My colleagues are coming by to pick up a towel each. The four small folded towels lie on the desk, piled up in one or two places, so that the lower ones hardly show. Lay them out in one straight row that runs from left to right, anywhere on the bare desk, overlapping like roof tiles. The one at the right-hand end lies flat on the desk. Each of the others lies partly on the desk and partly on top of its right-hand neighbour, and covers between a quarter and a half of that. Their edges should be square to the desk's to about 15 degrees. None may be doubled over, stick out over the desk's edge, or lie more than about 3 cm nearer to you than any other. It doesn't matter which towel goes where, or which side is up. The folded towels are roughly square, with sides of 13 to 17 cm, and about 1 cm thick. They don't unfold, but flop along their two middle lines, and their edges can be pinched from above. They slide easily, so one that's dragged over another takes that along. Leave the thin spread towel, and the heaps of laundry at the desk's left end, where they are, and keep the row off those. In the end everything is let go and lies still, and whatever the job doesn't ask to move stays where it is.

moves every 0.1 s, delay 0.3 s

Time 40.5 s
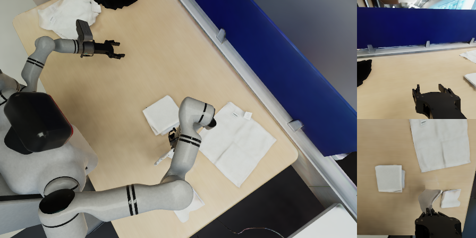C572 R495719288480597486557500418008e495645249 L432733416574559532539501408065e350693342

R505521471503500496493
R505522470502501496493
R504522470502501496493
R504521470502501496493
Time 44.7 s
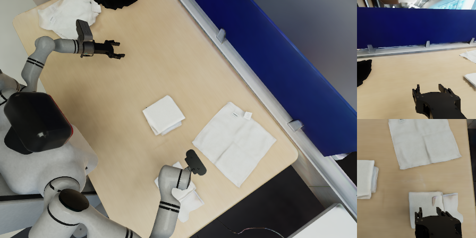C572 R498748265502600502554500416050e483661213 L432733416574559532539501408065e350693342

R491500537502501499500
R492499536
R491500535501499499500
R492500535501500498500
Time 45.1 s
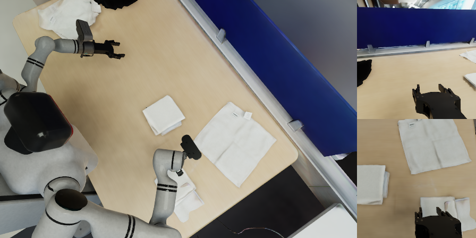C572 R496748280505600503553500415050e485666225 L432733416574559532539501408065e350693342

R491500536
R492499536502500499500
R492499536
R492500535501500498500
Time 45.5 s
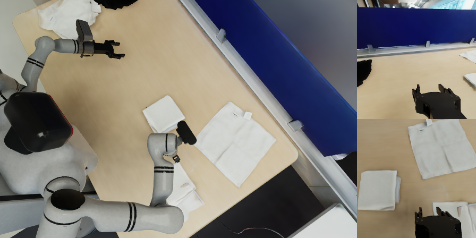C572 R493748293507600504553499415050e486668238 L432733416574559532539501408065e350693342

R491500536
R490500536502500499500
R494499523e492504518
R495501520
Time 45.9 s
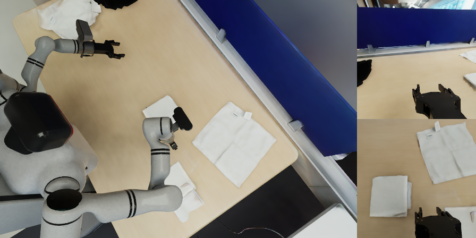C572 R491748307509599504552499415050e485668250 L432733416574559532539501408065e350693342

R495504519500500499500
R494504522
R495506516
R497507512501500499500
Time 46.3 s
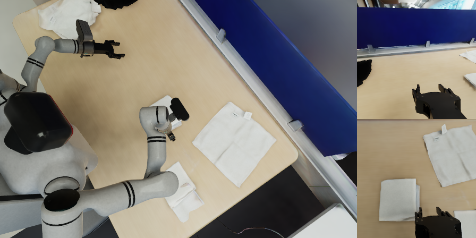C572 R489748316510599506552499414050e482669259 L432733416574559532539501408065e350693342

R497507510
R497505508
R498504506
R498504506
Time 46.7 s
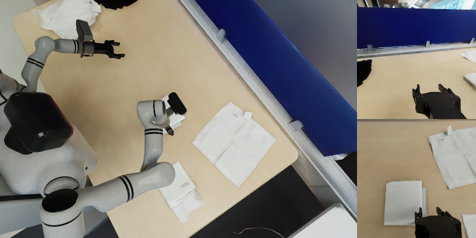C572 R488751321511599506552499414050e480669264 L432733416574559532539501408065e350693342

R498505506
R498504507501500499500
R498503505
R499501503
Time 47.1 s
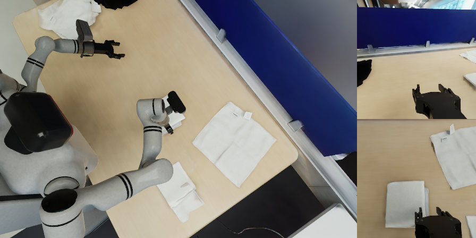C572 R488753324511599506552499414050e479669266 L432733416574559532539501408065e350693342

hold
hold
hold
R500503502
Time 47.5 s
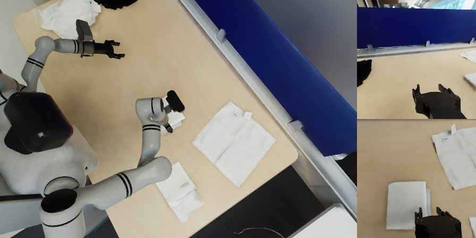C572 R487753324512599507552499414050e478669267 L432733416574559532539501408065e350693342

R500505502
R500506502
R500506502
R500506502
R499506502
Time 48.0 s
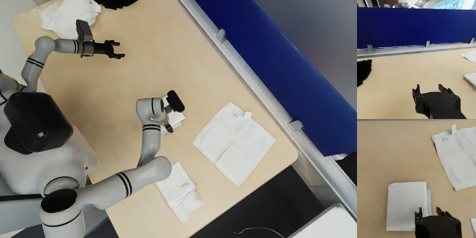C572 R488755325512599507552500414050e477670267 L432733416574559532539501408065e350693342

R499507502
R500507502
R500505502e502496502
R499504502e503495501
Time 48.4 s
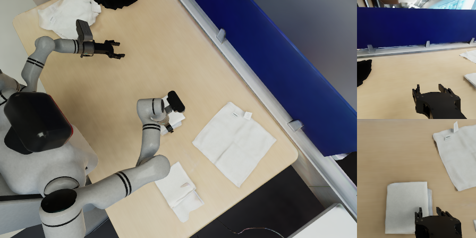C572 R488758326512599507552500414050e477670268 L432733416574559532539501408065e350693342

R501503501
R502503500
R501504500
R500504500
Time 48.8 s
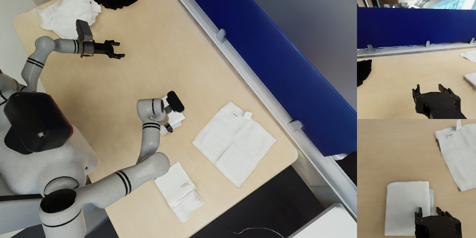C572 R487760326512599507552500415050e476669269 L432733416574559532539501408065e350693342

R499504500
R499505500
R499505499
R500500500
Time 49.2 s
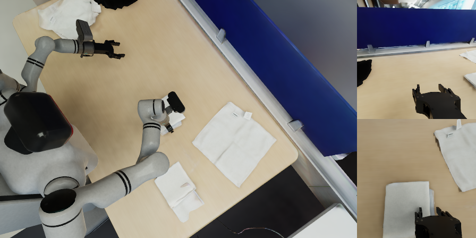C572 R488761327512599507552500414050e476670269 L432733416574559532539501408065e350693342

R500500500
hold
hold
R500499500
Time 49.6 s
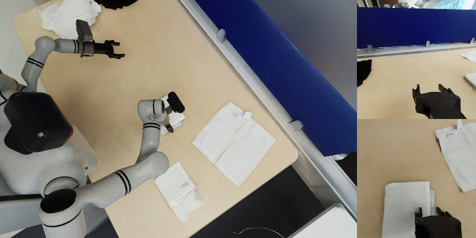C572 R488761327512599507552500415050e476670269 L432733416574559532539501408065e350693342

R500498500
hold
hold
hold
hold
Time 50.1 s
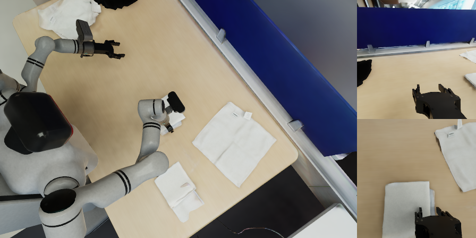C572 R488761327512599507552500414050e476670269 L432733416574559532539501408065e350693342

hold
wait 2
R500501500500500500460
R500502500500500500460
R500503500500500500462
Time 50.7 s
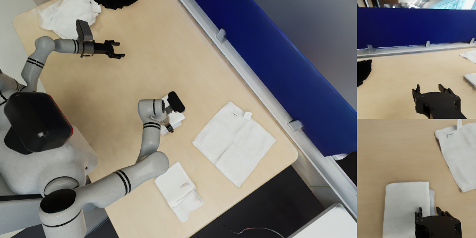C572 R488761327512599507552500415050e476669269 L432733416574559532539501408065e350693342

R499503500500500500481
R499503500500500500493
R499502500500500500493
R499502500500500500493
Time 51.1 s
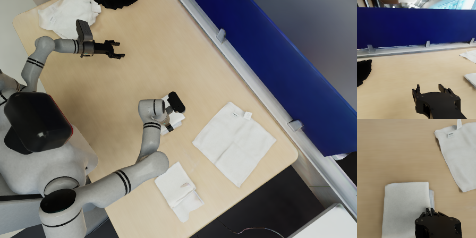C572 R488761327512599507552500414008e476670269 L432733416574559532539501408065e350693342

hold
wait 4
R497479504499499503493
R494458508497499505493
R495447512497500505492
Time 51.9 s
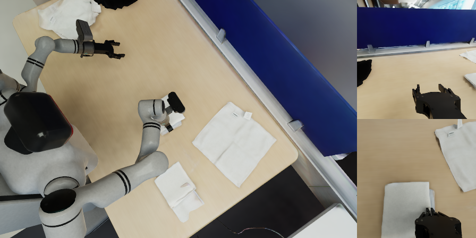C572 R488762327512599507551500414008e476668271 L432733416574559532539501408065e350693342

R495448511496500506493
R496448509496499506493
R496448508496499506492
R498452497496500506493
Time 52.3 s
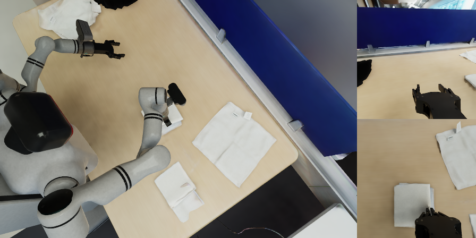C572 R485744330503600502552500414008e478660276 L432733416574559532539501408065e350693342

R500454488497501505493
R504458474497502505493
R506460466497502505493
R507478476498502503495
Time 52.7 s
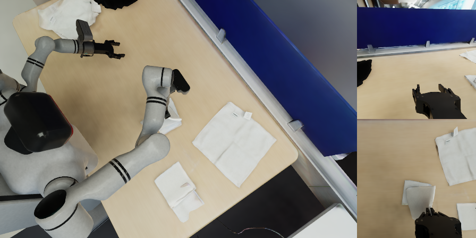C572 R483725329494600496552500414008e480649280 L432733416574559532539501408065e350693342

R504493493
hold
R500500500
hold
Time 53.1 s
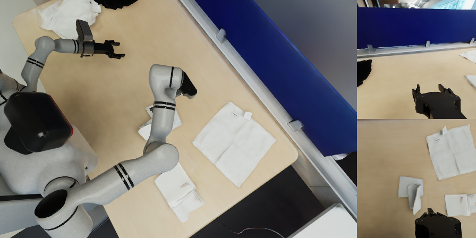C572 R485715320490599494550500413000e485645275 L432733416574559532539501408065e350693342

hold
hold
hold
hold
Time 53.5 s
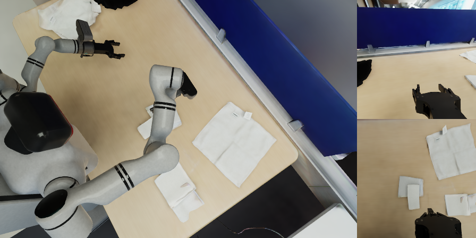C572 R484716320490599494550500413000e485646275 L432733416574559532539501408065e350693342

R495511504501500498540
R490523507502500496540
R485530508502499496540
R486529508503499495522
R486529508503498495509
R485529508502498496500
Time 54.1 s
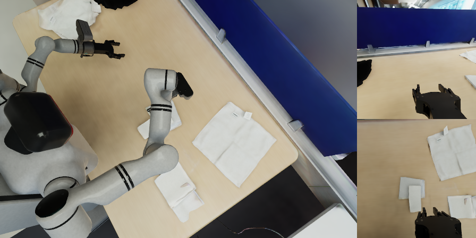C572 R482722323494600497549500413041e484650275 L432733416574559532539501408065e350693342

R485529508502499496500
R485529508503499496500
R485529508503499495500
R485528509503499495500
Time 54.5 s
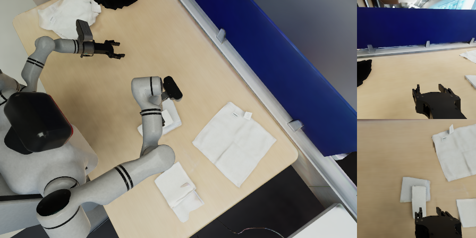C572 R477734327502600501550500414050e480658274 L432733416574559532539501408065e350693342

R489517505501499498500
R490514504502499497500
R491516506503499495500
R487517506502498496500
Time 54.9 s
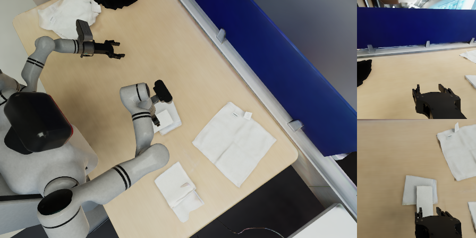C572 R472743330507600504551500414050e476664275 L432733416574559532539501408065e350693342

R493509504
R494507503502499498500e500498502
R495507504503499496500e500498502
R495506504502499496500
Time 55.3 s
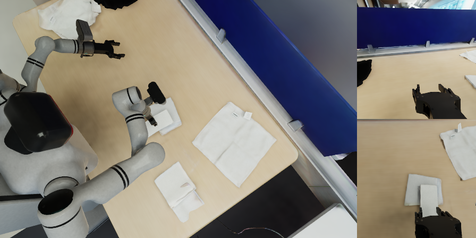C572 R469749332513599508552500414050e473667275 L432733416574559532539501408065e350693342

R495505504502499496500
R494505503502499497500
R494506503501499497500
R495506503501499497500e499495506
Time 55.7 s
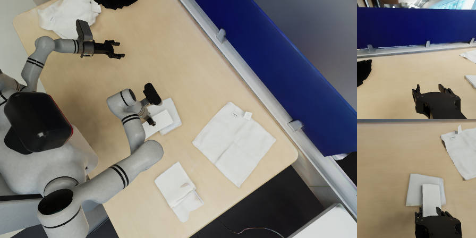C572 R467751334518598511552500414050e473667276 L432733416574559532539501408065e350693342

R494505503501499498500e500493506
R499501502
hold
hold
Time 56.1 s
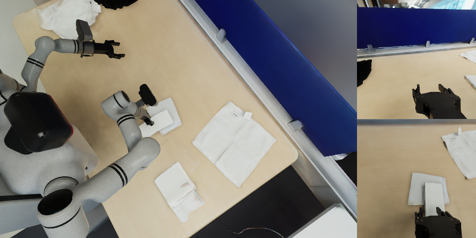C572 R465753335521597513552500415050e471667277 L432733416574559532539501408065e350693342

hold
R501503500
R501506500
R499506500
R498507500
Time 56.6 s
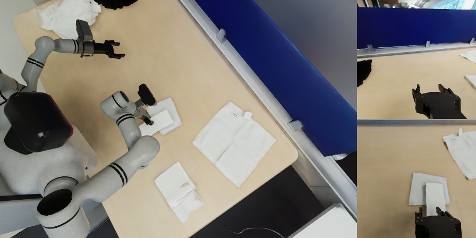C572 R465754335522597513552500415050e471667278 L432733416574559532539501408065e350693342

R498507500e501496503
R498506500e502494503
R501503501
R502503500
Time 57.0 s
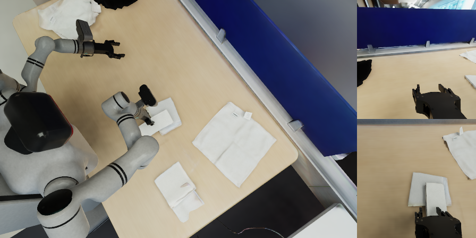C572 R465757335522597513552500415050e471667278 L432733416574559532539501408065e350693342

R500503499
R500504499
R499504500e501495503
R499504500e502493504
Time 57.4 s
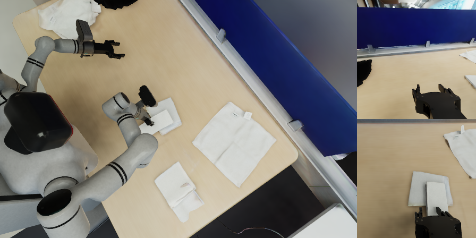C572 R465757335522597513552500415050e471666279 L432733416574559532539501408065e350693342

R501503501
R501503500
R500503500
R499504500
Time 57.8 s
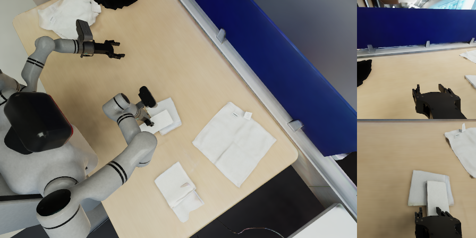C572 R465759335522597513553500415050e471665280 L432733416574559532539501408065e350693342

R499505500
R499505499e501495503
R499504499e501494504
R500500500
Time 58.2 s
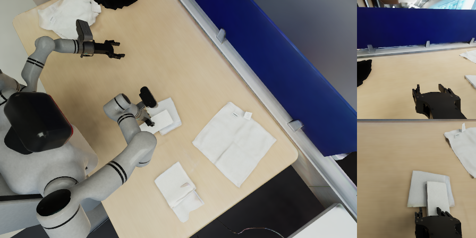C572 R466760335522597513552500415050e471664280 L432733416574559532539501408065e350693342

hold
hold
hold
R500498500
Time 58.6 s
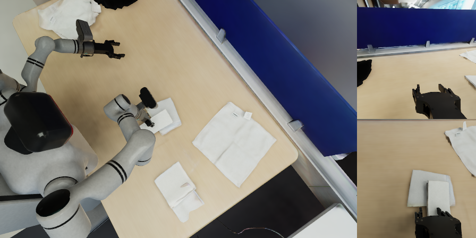C572 R465761335522597513552500415050e471663281 L432733416574559532539501408065e350693342

R500495500
R500496499
hold
hold
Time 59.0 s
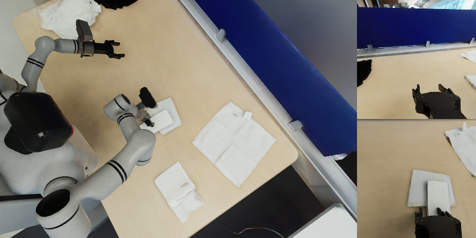C572 R465760335522597513553500415050e471663281 L432733416574559532539501408065e350693342

hold
R500500500500500500460
R500500500500500500460
R500500500500500500462
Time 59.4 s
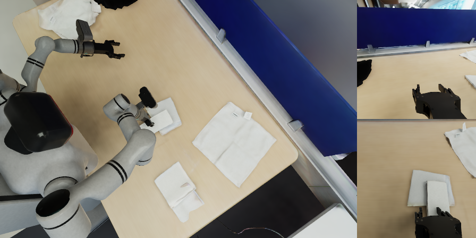C572 R465760335522597513553500415050e472663281 L432733416574559532539501408065e350693342

R500500500500500500482
R500500500500500500492
R500500500500500500492
R500500500500500500492
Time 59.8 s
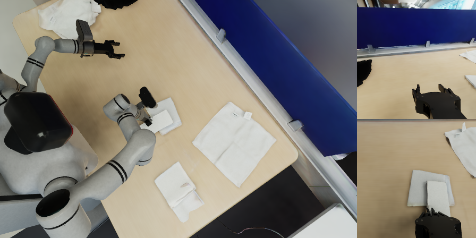C572 R465760335522597513553500415009e472663281 L432733416574559532539501408065e350693342

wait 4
R501489497
R503479495
R507474494
R508474493
R509477490
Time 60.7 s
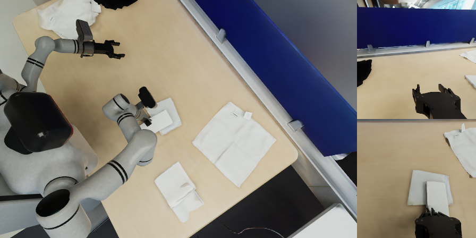C572 R465756334521597513553500415009e474661280 L432733416574559532539501408065e350693342

R511480488
R513483484
R514485481
R515489479
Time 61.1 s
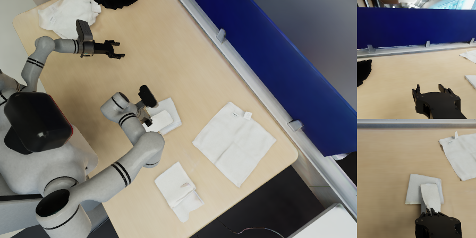C572 R468746330522597513553500415009e480656276 L432733416574559532539501408065e350693342

R515492479
R515496479
R513499481
R511500485
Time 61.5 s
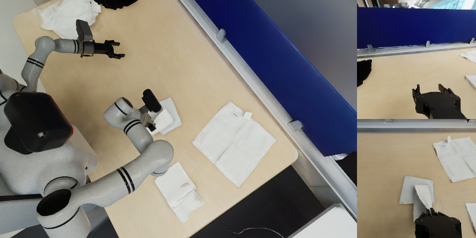C572 R473742322522597514553500415009e486653270 L432733416574559532539501408065e350693342

R505500493
R504500494e502504492
R504500493e502505491
R506501492
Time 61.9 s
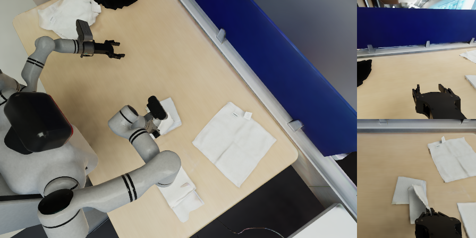C572 R477741316522597513552500415009e489653264 L432733416574559532539501408065e350693342

R505500494
R504500495
R504500495
R504501494
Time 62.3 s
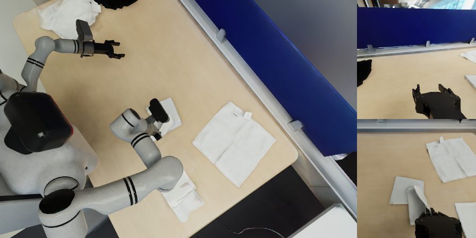C572 R478741313522597513552500415009e490653260 L432733416574559532539501408065e350693342

R502501496
hold
hold
hold
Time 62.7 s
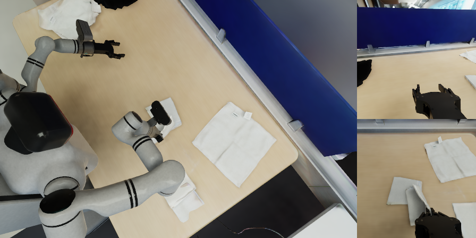C572 R479741311522597513552500415009e491653258 L432733416574559532539501408065e350693342

hold
R501504489504500502492
R502507479507501504492
R504510470507502505492
R504509472508502505492
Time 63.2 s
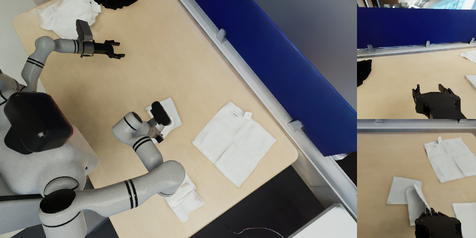C572 R479742311521596516553503416009e492654253 L432733416574559532539501408065e350693342

R504510471508502505492
R504510471508502505492
R504510470508502505492
R504509470508502505492e482494443
